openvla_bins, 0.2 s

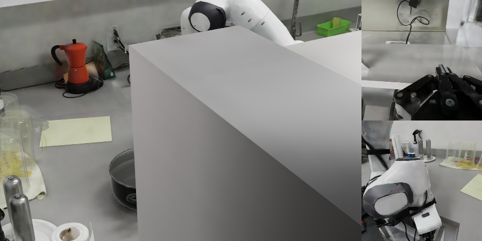R 14 94 2099, -3 75 66, -89 29 -36, 0. Camera 1025, 0 -88 -48

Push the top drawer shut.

125 128 134 133 126 131 1
